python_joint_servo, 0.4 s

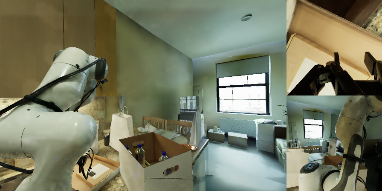R joints 34 30 20 -135 -36 161 53, 245 420 103, 1 -1 -100, -57 82 -1, 48. Camera -80 -375 574, 80 60 0, 60 -80 -2
arm.servo_j([0.601, 0.521, 0.353, -2.360, -0.631, 2.819, 0.918])
arm.gripper.move(0.048)

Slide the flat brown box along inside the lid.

arm.servo_j([0.676, 0.541, 0.261, -2.343, -0.509, 2.846, 1.272])
arm.gripper.move(0.053)
